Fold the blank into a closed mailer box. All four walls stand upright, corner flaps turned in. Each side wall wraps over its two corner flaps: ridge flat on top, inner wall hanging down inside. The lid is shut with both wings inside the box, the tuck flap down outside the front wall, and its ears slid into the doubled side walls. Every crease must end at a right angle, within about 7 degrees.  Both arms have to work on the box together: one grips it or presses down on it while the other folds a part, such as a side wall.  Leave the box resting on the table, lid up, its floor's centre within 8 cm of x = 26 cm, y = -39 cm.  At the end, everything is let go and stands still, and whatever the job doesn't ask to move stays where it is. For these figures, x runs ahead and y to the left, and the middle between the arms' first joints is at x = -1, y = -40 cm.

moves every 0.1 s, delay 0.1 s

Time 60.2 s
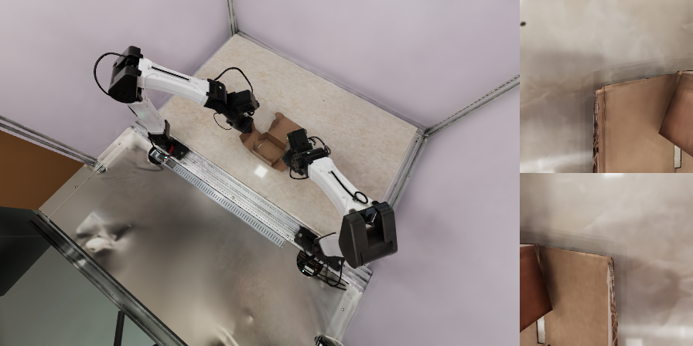C573 R531690319495594533576525441019 L485690356535594507577476441019

R495475504515500519500 L502485491485500482500
R493470509515499518494 L505480492486500482494
R491471509513498516494 L507478493487501484494
R491473508511498514490 L506477493489501486491
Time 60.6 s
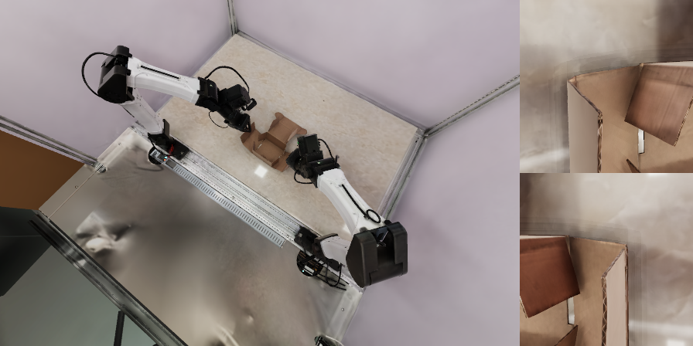C573 R531685318483588544571542444016 L486686354548588497573459445015

R492474505510498513494 L503479493490501488495
R502487498509499513500 L492492500490501489500
R511500492509499512500 L483505506490502490500
R518511487509499512494 L476516512490502490494
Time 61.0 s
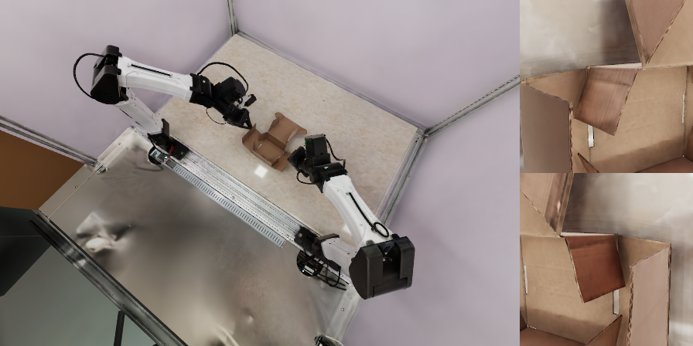C573 R531680318474582551566554448006 L487680354558581491568446450006

R518513487510498512494 L476518513491503489494
R501507501514498511500 L492514501493504485500
R487501513516498510500 L506508492495504483500
R477496521517498509500 L516504486497503483500
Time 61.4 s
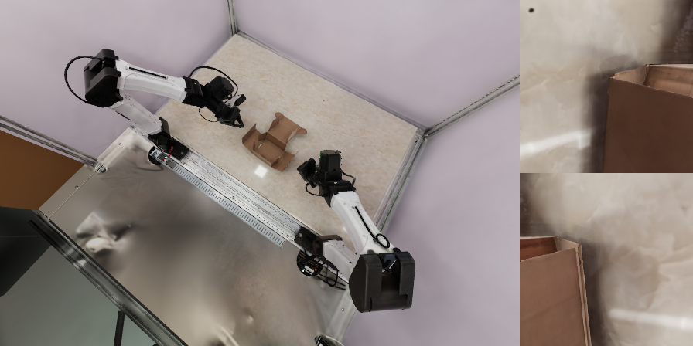C573 R538688312469577555558562447000 L479688359562577486567438458000

R477494523515499508500 L518501487497502484500
R483494519512500507500 L514502488497502488500
R486493517509501505500 L511503488497502492500
R488493514507501504500 L509502488497502495500
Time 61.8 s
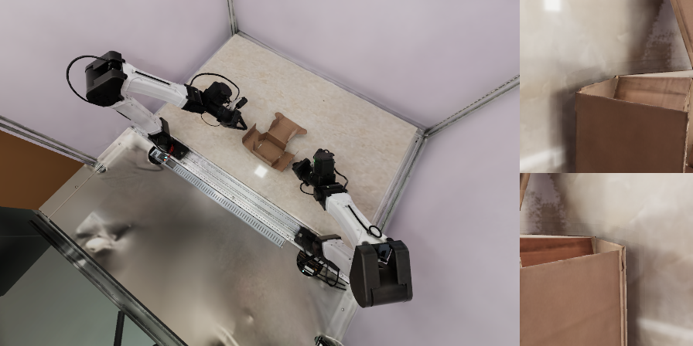C573 R533689316464569562556570455000 L483689358572568486559430459000

R489495512505501503500 L508503487498502497500
R490497511503501502500 L507505488498502499500
R491498511503501502500 L506506490
R490497511503500502500 L507505492
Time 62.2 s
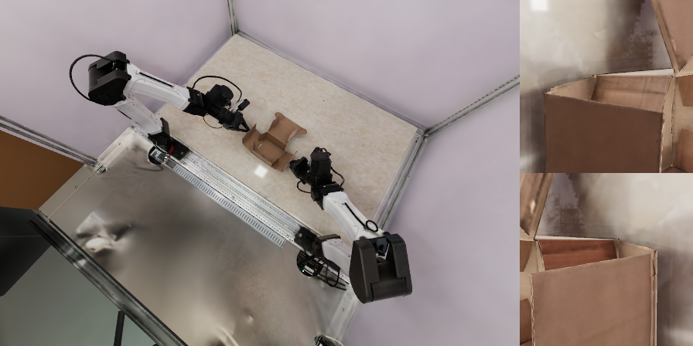C573 R530689318463567564554572456000 L485689355573566484556428460000

R492495511503500502500 L507502494
R494492510504501501500 L506499496
R496490510504501501500 L505497498
R496490510504501501500 L505497499501501497500
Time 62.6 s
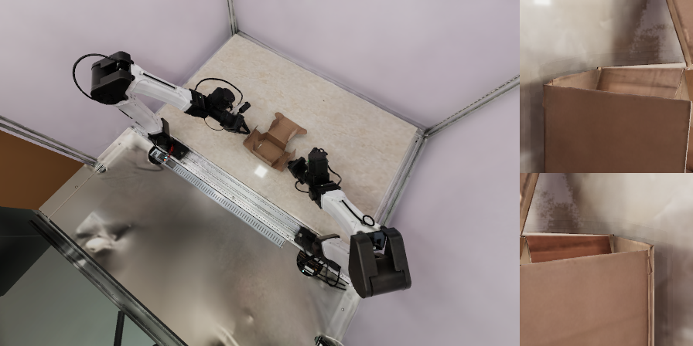C573 R529691319463568563554571455000 L486690353572567483558429460000

R497489510504500502500 L505497499501501497500
R497490510504500502500 L505497499501501497500
R497490509504500501500 L504498498
R497493507503500501500 L502499498
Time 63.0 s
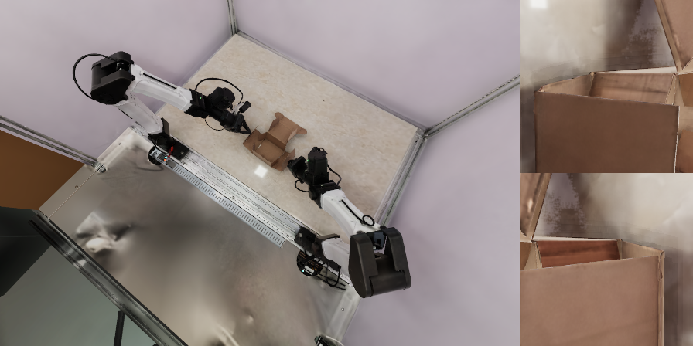C573 R529690320463567565554572456000 L487690353573566484556428460000

R498496503
hold
hold
hold
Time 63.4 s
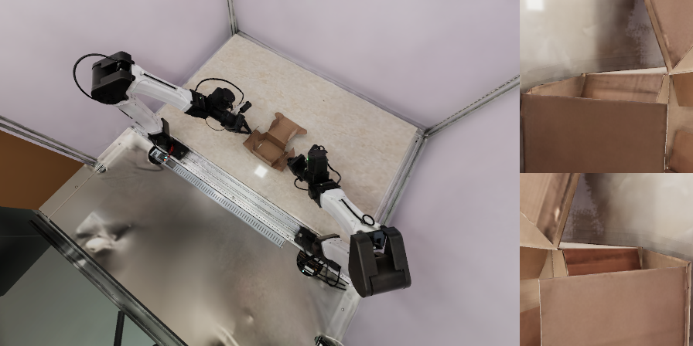C573 R528688321463565566553573458000 L487689353574565483555427460000

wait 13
R511509494 L493508508
R522518489 L487514516
R522519487 L487515516500501501500
R524527491 L490523518
R518528499502497500500 L496528517500504499500
R511527502503497500500 L499528510500505498500
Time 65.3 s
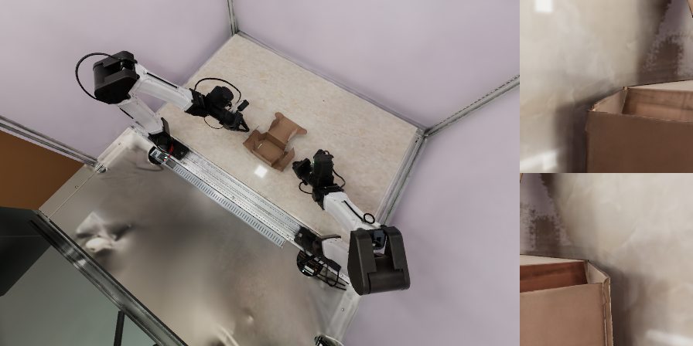C573 R535694319465567566552572455000 L485694358573567485558428461000

R505524501502497500500 L500523504500505498500
R497513502504496500500 L504511497501505495500
R496508504505496500500 L507506496502504494500
R490506506504497500500 L510504492501504495500
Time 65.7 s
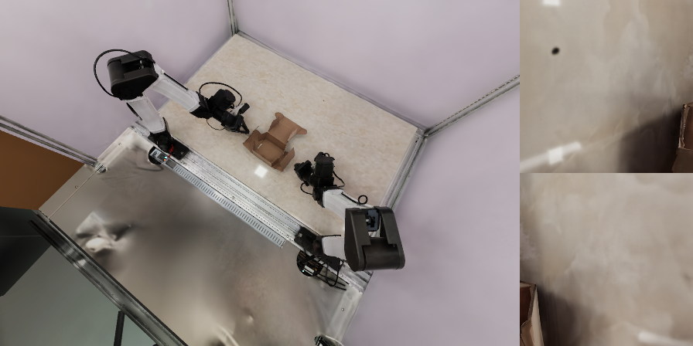C573 R537702320465567565552572454000 L484702361572568484559429462000

R485505508503497500500 L514503487501503497500
R481499509502498500500 L517496484501503497500
R483492513 L520489485501501497500
R488483516503501501500 L521481492501500497500
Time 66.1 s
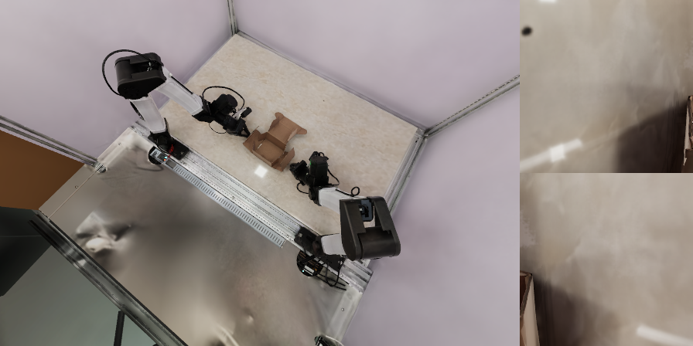C573 R532704321462567564554572457000 L486705356571568481557429459000

R492481514 L520477497500498497500
R493485509 L517478496
R493488505 L515480494
R493489504 L513481493
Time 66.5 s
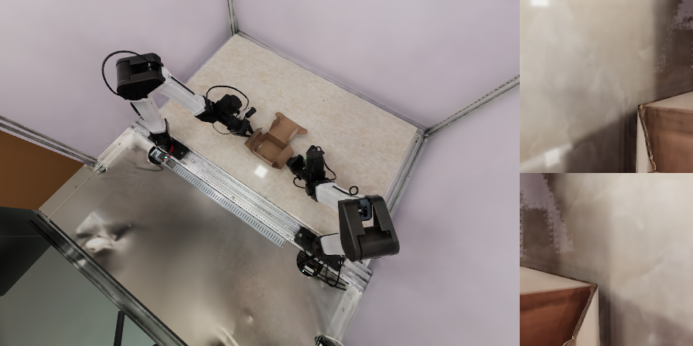C573 R529699326462565566554574459000 L492701354572567482556428459000

R494492504 L513482494
R495494504 L511483495
R496495505 L511484496
R495496505 L511485496
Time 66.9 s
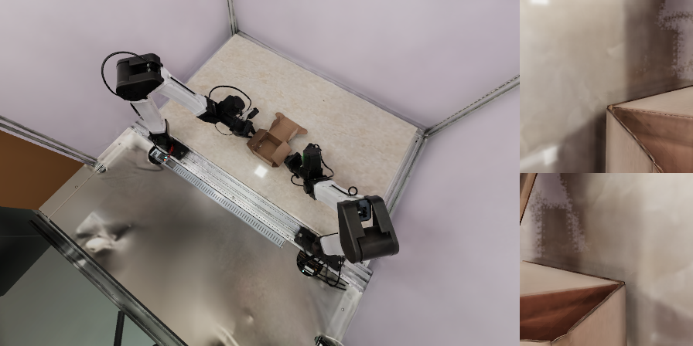C573 R526698327462565566554573458000 L494699352572567482557428459000

R495498505 L512485496
R494501505 L512486496
R496504503 L510488497
R499504502 L508490498
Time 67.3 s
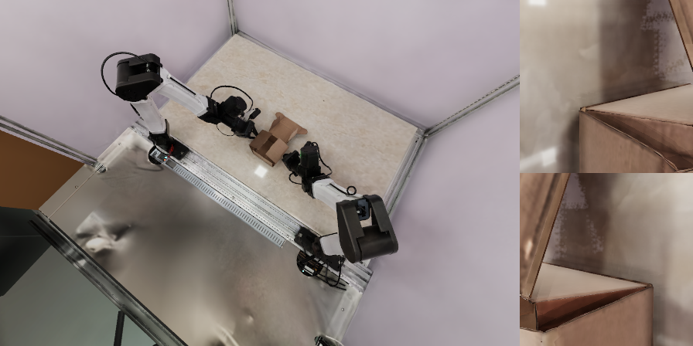C573 R524696329462564566554574459000 L497697350572567482556428459000

R501502501 L505492500
L504493500
L504493500
L504493500
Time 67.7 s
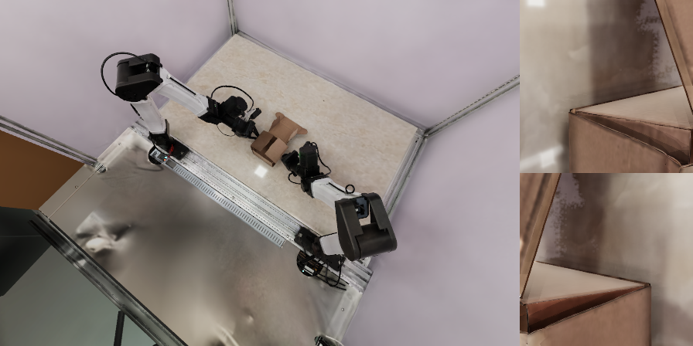C573 R524697329462565566553573458000 L497697350573566482556428459000

L504493500
L503494500
L502496500
L501497500
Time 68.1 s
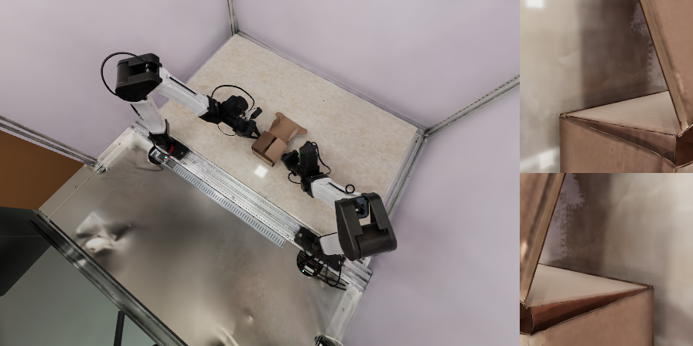C573 R524697330462565566553574458000 L498696350573566483556428460000

L500497500
L500497500
L501497500
L500498500
hold
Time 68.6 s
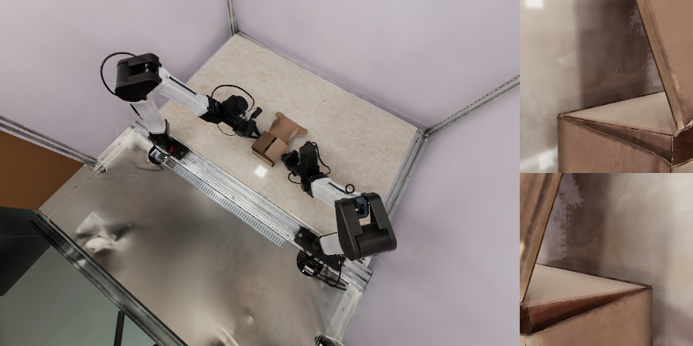C573 R524697329462565566553573458000 L498696350573566483556428460000

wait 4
R509496497 L495499508
R519492494 L490497516
R527488491 L484496523
R531484489 L480498527
R530488498500496499500 L487505532501503504500
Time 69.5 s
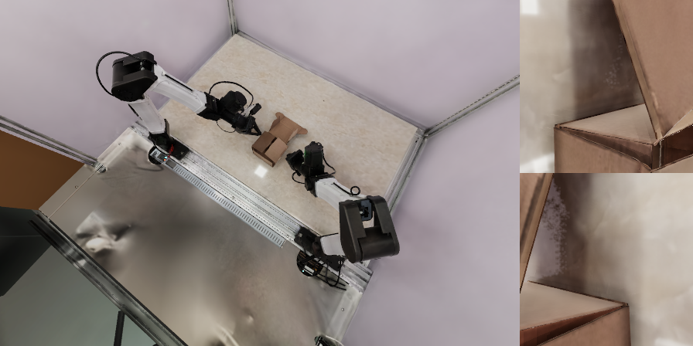C573 R530695330465566567551573455000 L498692355575564484555426461000

R529498506497493498500 L495512533501505507500
R527504513495492497500 L503514532501506508500
R527503520496492497500 L511513535501506507500
R526504520496491497500 L511517535500507508500
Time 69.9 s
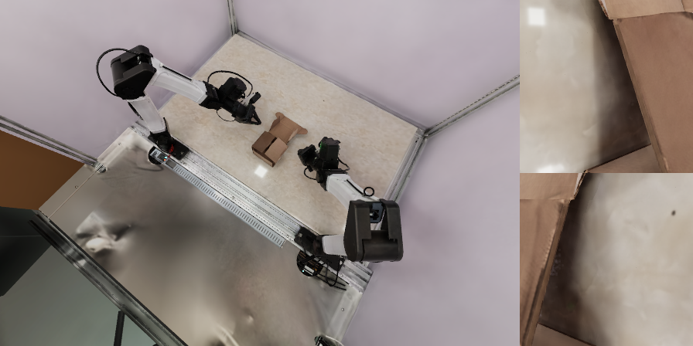C573 R542693334467567566552572454000 L499690366575565486556427460000

R524504518496492497500 L508519533499507509500
R519509519496492498500 L510524528499506509500
R512512517496493498500 L509527520499506508500
R507514515497493499500 L509529514498506508500
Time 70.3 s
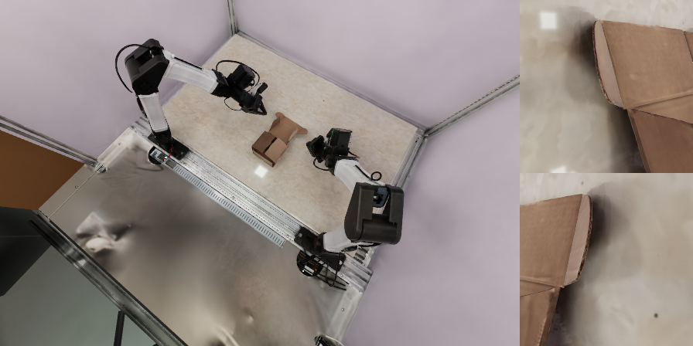C573 R551694343467570563555569453000 L505690378572568486558431457000

R503510507498494500500 L503526508498505506500
R503506506499495500500 L502522508498504505500
R504503506499495500500 L501520508498503504500
R504503509500496500500 L503519509498503504500
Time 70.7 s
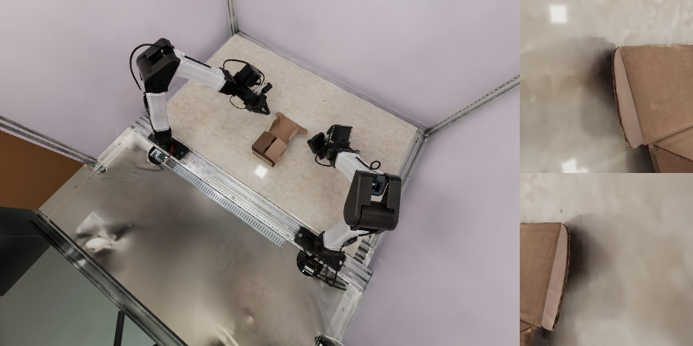C573 R553698347466572560557567452000 L509694381569571485559433455000

R504504507500496500500 L503520509498503504500
R503505504499496500500 L500520508497503504500
R502504504499496501500 L500519507497503504500
R502503505500496501500 L499519507497503504500
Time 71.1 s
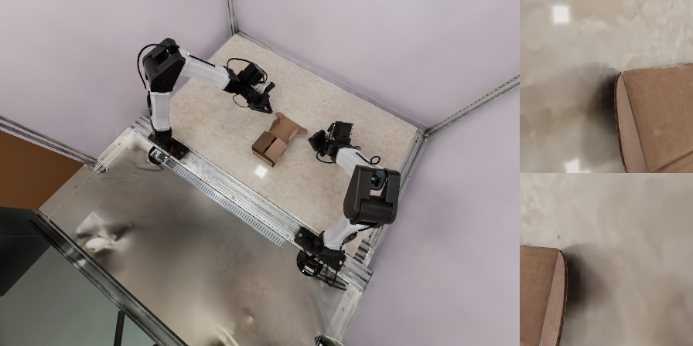C573 R555699350466573559558566451000 L512695383568572485560434455000

R502503505500496501500 L500519507498502504500
R501503502500496501500 L498519505498502503500
R500501500500497501500 L496518503497502503500
R499500498501497501500 L494517503497502503500
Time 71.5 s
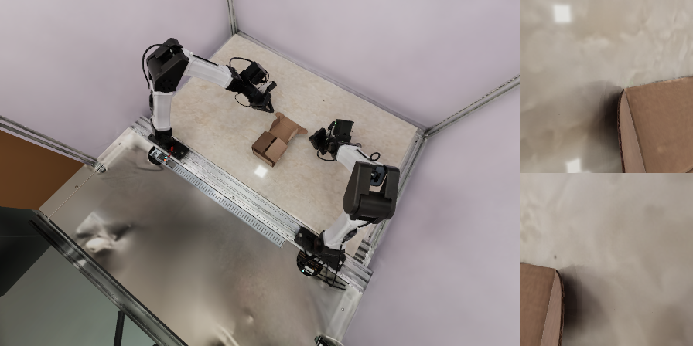C573 R556700352466574559558565451000 L513696385568572485560434455000

R499499498501497501500 L495516503498502503500
R499499498501497501500 L495516503498502503500
R499499498501497501500 L495516502498502503500
R499499498 L495514501498502503500
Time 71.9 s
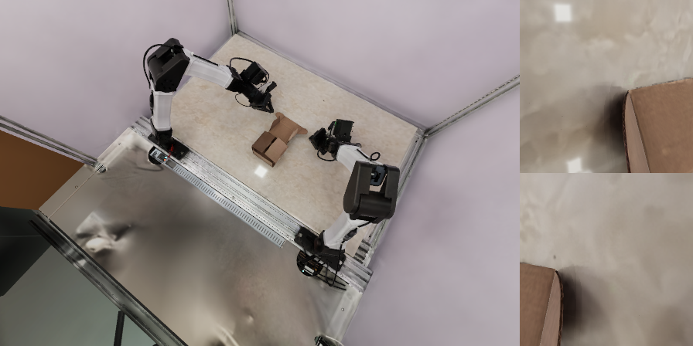C573 R556700352466573559558566452000 L513697385567572484560434455000

R499500498 L495509500498502502500
R498500498 L498502499
R499500499 L500498499
R499501499 L501498499
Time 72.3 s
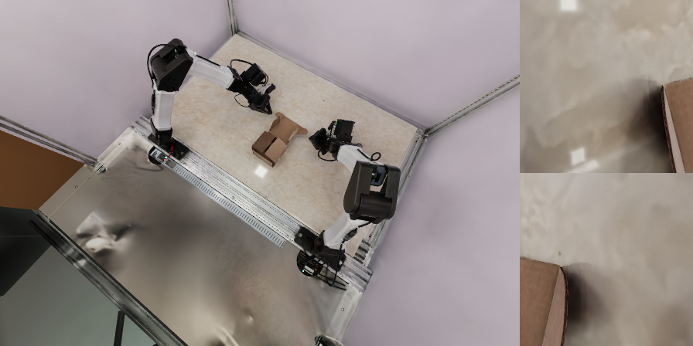C573 R556700352464573559559566454000 L511701385565574482561435455000

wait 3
R496506505 L508504498
R491511510 L514509495
R487509514 L519508492
R485502519 L519505490
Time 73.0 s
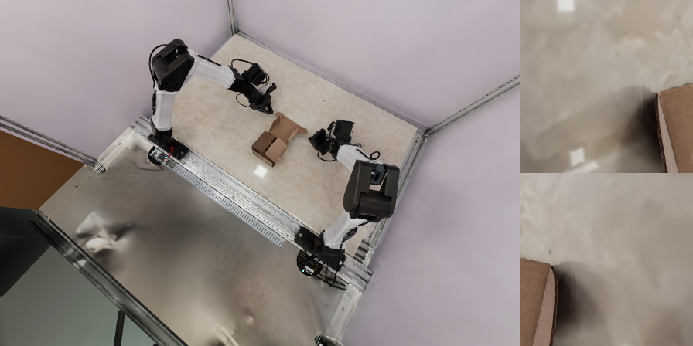C573 R555702352463574557559566453000 L513702386565574481561435455000

R485489523503501499500 L520496488
R488481525503502499500 L521488490
R489482523502503499500 L520487492501497500500
R489487520500503500500 L518492492500496502500
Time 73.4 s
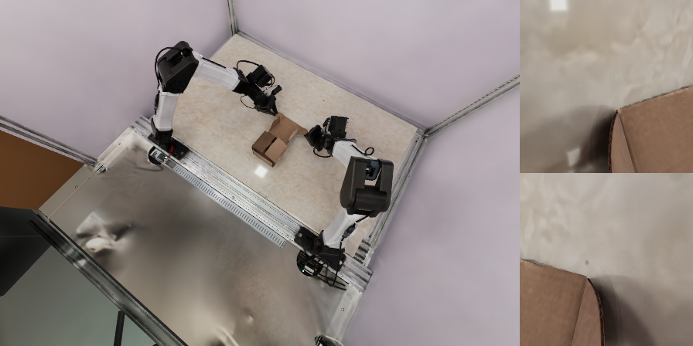C573 R551700357463572558560567456000 L519699383567572480558433453000

R490495512498503500500 L511500493499496504500
R493500507497503500500 L505506494499496504500
R497502503497503500500 L499509496499497504500
R499501503498503500500 L498508498500497504500
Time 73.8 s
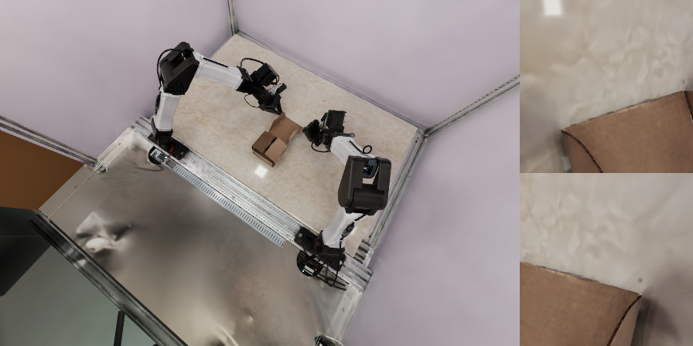C573 R548698360463572558560567456000 L523696381567571480558433453000

R499500504 L498508498500497504500
R499499505 L499508498500497503500
R499499504 L499506498500497503500
R498500503 L500504498
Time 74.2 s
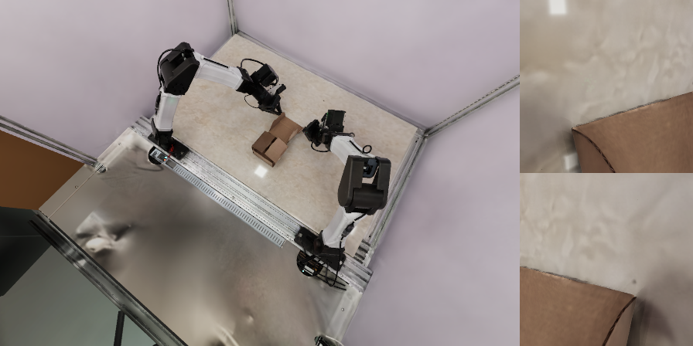C573 R549698361464573558559566454000 L523697382566573482560434455000

L500502499
hold
hold
hold
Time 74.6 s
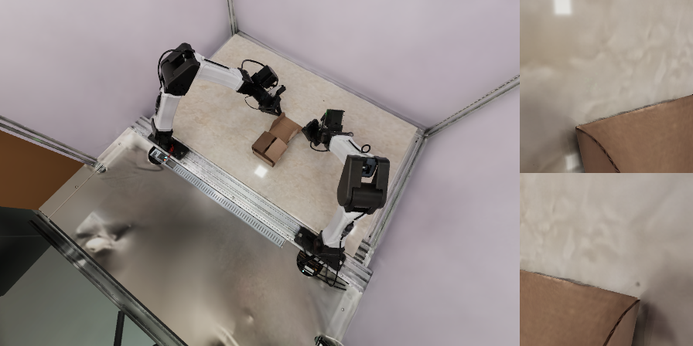C573 R548698361464573558559566453000 L523698381565574483562435455000

R508499493 L490500505
R516499485 L481500510
R523499478 L472500514
R527498471 L467496518
R515481467503499498514 L467477508502501495514
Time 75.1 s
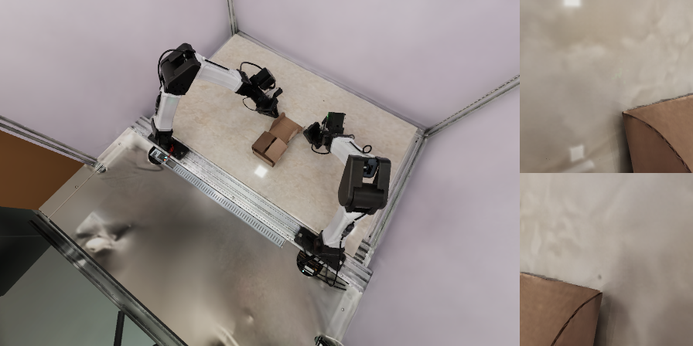C573 R551701357465575556558564450000 L518703382562577482565438457000

R499467464506498497507 L469459493504502493507
R485459461506498496507 L470449477506503492507
R481459460506498496500 L474446474507502492500
R481464459504500496500 L473452471507502493500
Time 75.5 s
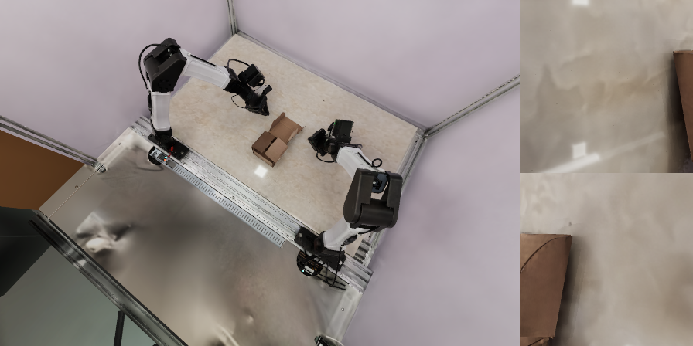C573 R553694347467574558558565451006 L506697382562577484566438458006

R484472456501502496500 L470461472506500496500
R487481453499504494513 L471471469508498502515
R489487453498505493513 L475477465511497507515
R492493454498505492509 L479482464513497510509
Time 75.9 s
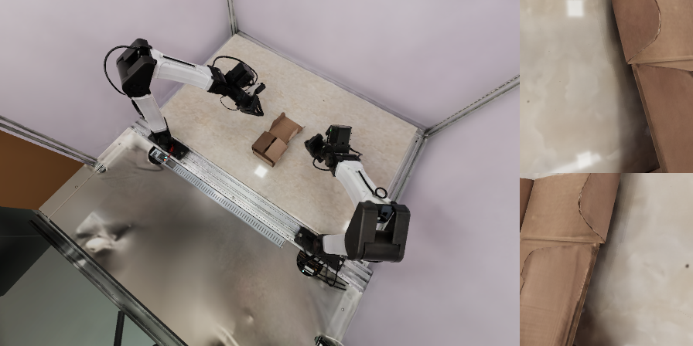C573 R546683336469573562562564455014 L499685372565576489563439452017

R495496454497506491510 L476487464514496512512
R496497454497507490510 L473488469515494514512
R497497455497507490507 L474487473515492513508
R501501467498506493500 L481486486511493509500
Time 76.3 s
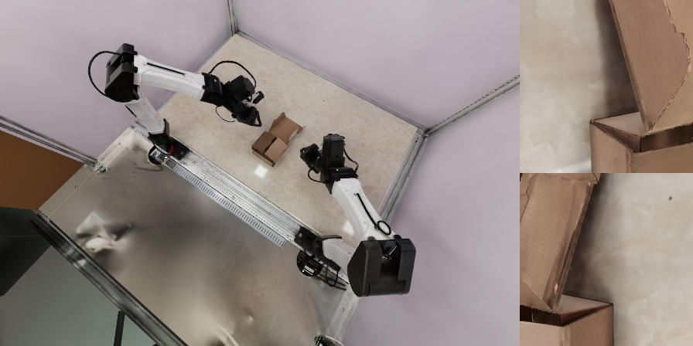C573 R541679324477575563565560453027 L494682357555583498568453444033

R506506479500493485500 L494488493512493507511
R509511489502482478500 L503492497512494507510
R507512491503474472500 L509495496513495508506
R507511492503478477500 L506501495509497507500
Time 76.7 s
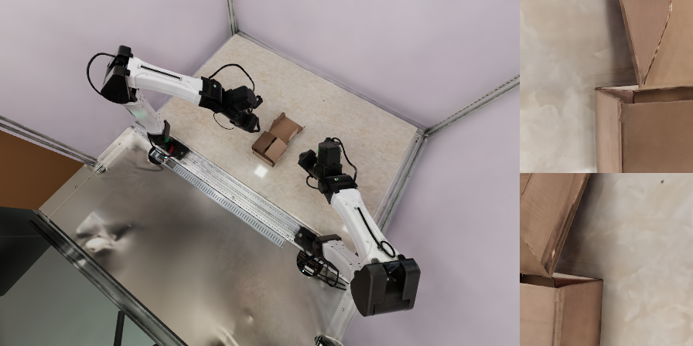C573 R540677319481575563574553459028 L493679352549587508573465442043

R506510493503479479500 L501505498508496508511
R505510493503480481500 L499503502508496507511
R504509493502481481500 L503499500508497506507
R504509493502482482500 L504499498507498505500
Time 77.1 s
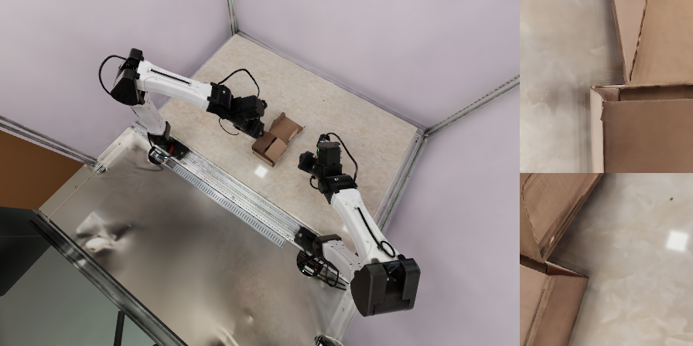C573 R541677319483576563589540477028 L496681349542590515576474440054

R504509494502483483500 L502500497507498505500
R504508494502483484500 L501500499507497505500
R504508494502483484500 L502499499507497505500
R504508494501487488500 L500499501505498504500
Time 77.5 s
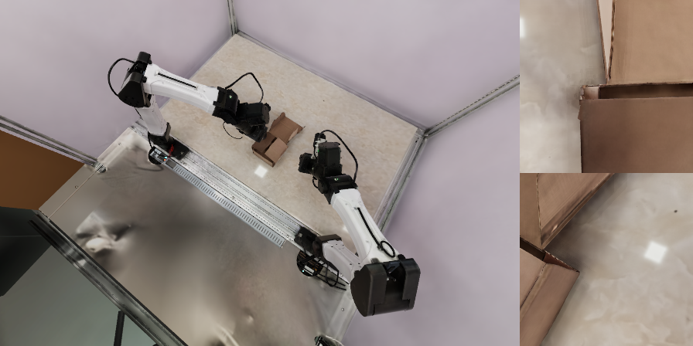C573 R541677319483576563596528492028 L498682347538590519577481439054

R504508494504476478506 L498498503504498502500
R503508494507463468506 L496498505503498501500
R503508494509452458506 L496497505503498501500
R503508494511446453500 L497497505
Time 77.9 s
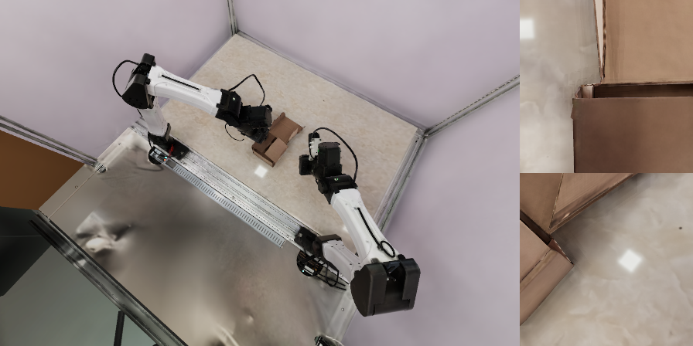C573 R541677319483576563598509515033 L498682346536591522578483440054

R503508494512442450500 L497497504
R503508494512441449500 L498497503
R503508494512440448505 L500497502
R503508494512440448505 L501497501
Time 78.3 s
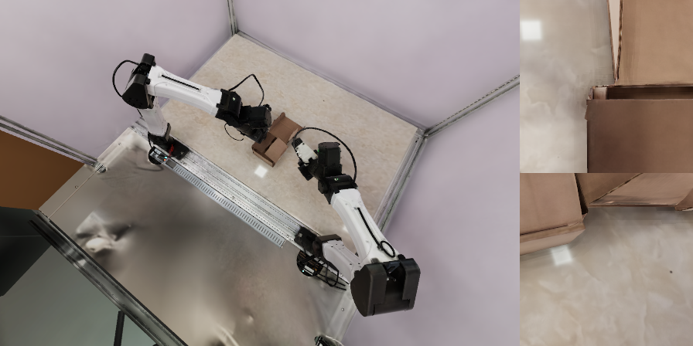C573 R540677319484576563573466560035 L497682347535591524579486440054

R503508495512440448505 L501497500
R503508494512440448500 L501498500
R503508494512439448500
R503508494512439448500
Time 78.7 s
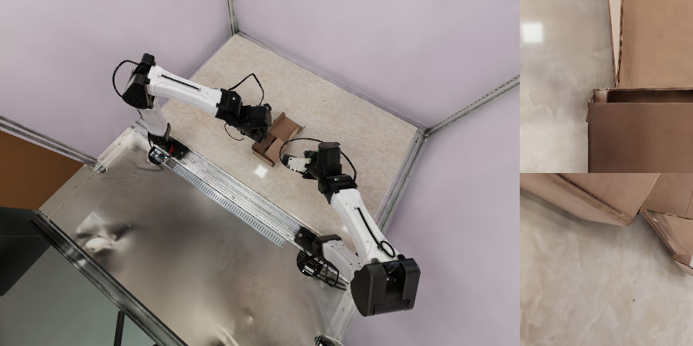C573 R540677319484575564510437577040 L497682347535591524579486440054

R503508494508455461500
R502508494505471475500
R502508494502485486500
R503508494500492492500
